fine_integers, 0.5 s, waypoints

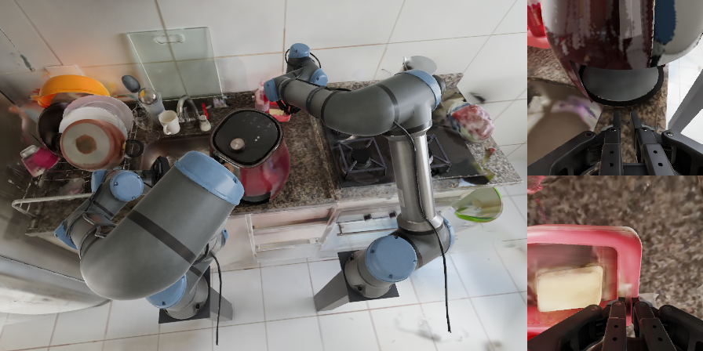R 705 -137 52, -9 9 -99, -36 -93 -6, 6. L 345 244 134, 24 -77 -59, -96 -29 -1, 13. Camera -148 41 968, 51 -3 -86, -10 -99 -2
70536,-13703,5155,-30082,5630,1568,641,34482,24366,13390,19301,-14304,9921,1282

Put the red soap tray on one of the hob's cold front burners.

65025,-18331,10103,-29820,6716,1514,26,34475,24369,13398,19288,-14314,9915,1245
